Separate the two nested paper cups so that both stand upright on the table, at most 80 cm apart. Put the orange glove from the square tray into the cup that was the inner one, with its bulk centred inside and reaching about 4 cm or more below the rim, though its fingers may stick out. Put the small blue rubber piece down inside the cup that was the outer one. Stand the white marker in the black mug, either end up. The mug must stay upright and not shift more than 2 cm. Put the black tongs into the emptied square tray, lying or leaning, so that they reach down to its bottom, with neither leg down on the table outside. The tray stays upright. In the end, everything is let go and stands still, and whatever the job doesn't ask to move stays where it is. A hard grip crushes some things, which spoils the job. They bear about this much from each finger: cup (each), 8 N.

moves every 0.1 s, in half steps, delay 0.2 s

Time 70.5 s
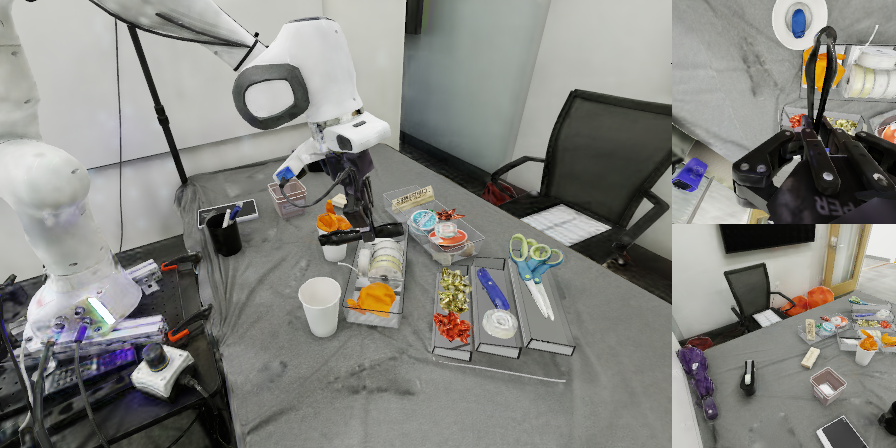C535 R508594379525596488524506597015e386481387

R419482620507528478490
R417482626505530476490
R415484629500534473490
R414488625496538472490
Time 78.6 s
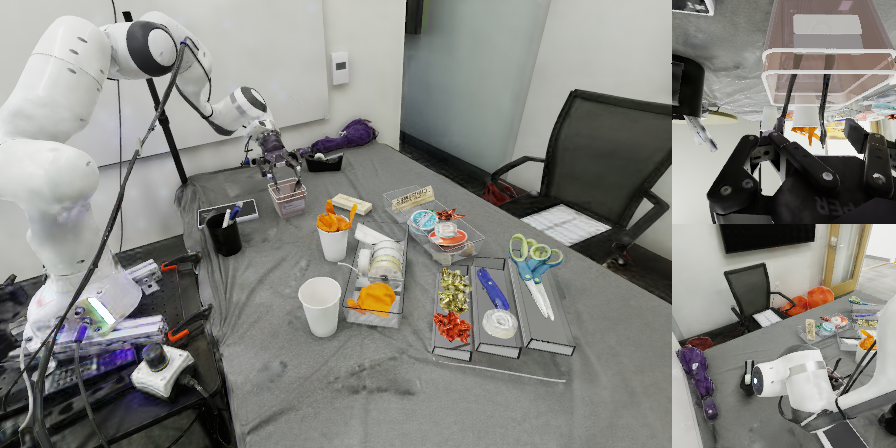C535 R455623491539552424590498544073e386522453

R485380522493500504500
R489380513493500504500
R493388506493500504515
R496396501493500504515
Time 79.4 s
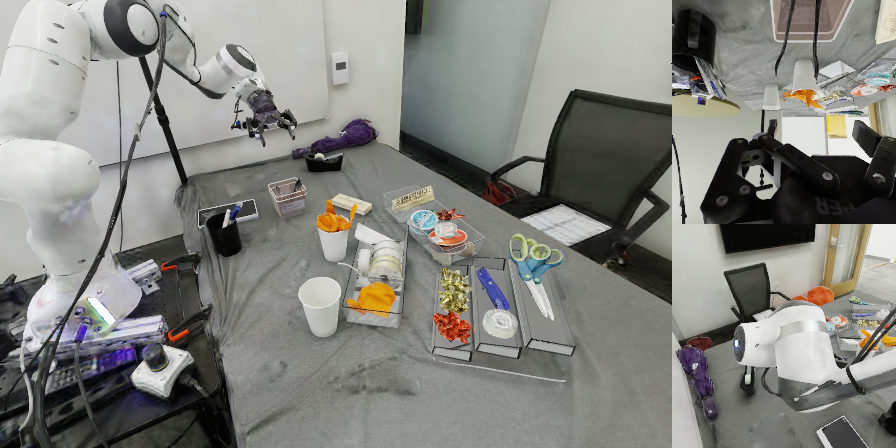C535 R453593495538553424590498543088e383512448

R500486500490498500500
R500488500490498500500
R500488500490498500500
R500488500490498500500
R500490502492500500500
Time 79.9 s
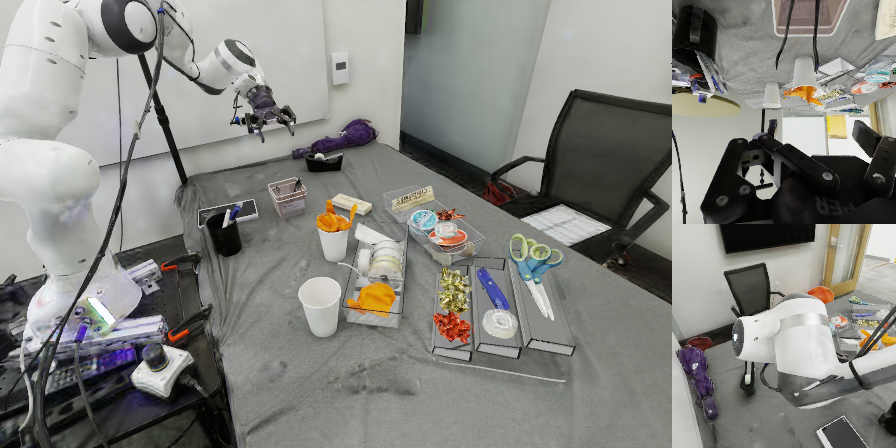C535 R452592495538552424590499544088e382511447

R503496505
R506500507
R507504504
R505504503
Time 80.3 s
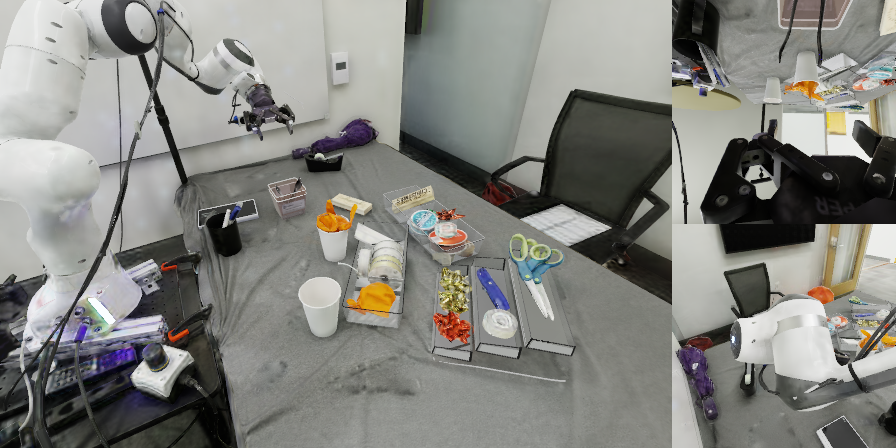C535 R452590495538550422590500544088e382512448

hold
hold
hold
hold
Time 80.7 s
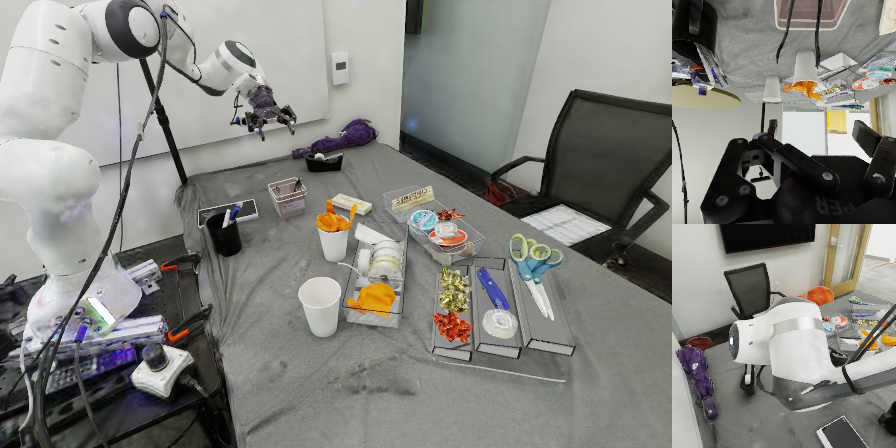C535 R453591495538549422590500544088e382514449

hold
hold
hold
hold
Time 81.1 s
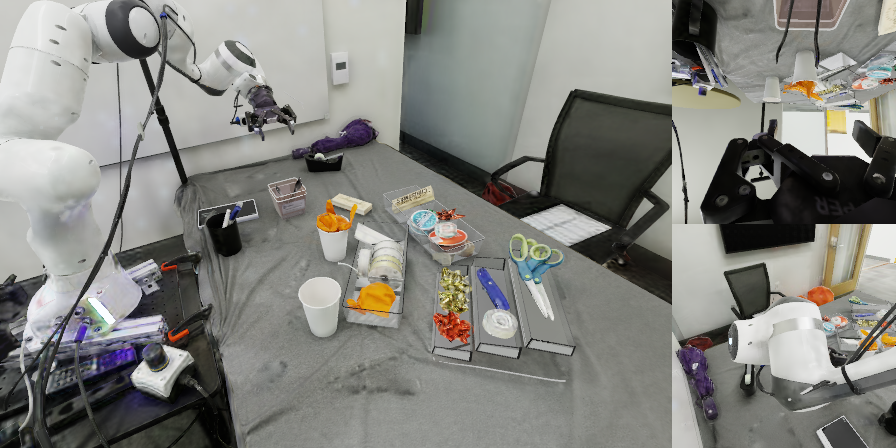C535 R453591496538549422590500544088e382514449

hold
hold
hold
hold
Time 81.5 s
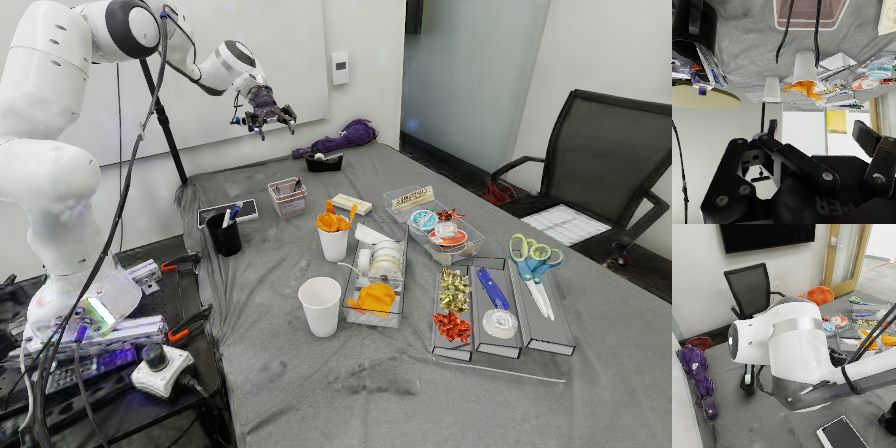C535 R453591496538549422590500544088e382514449

hold
hold
hold
hold
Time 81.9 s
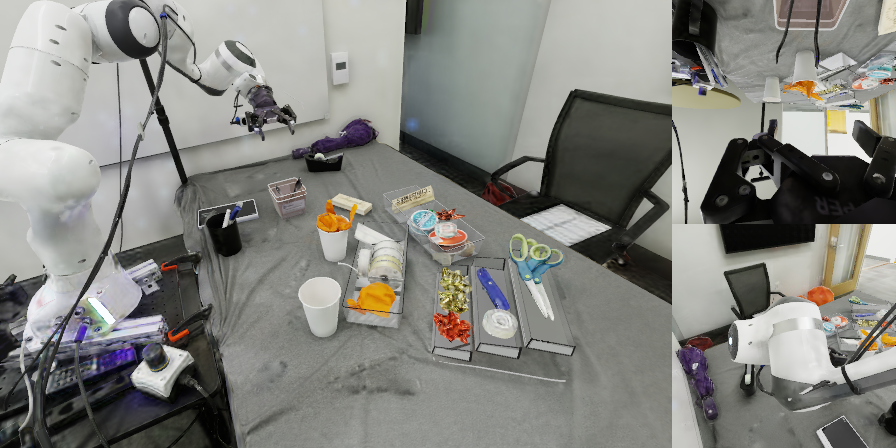C535 R453591496538549422590500544088e382514449

done
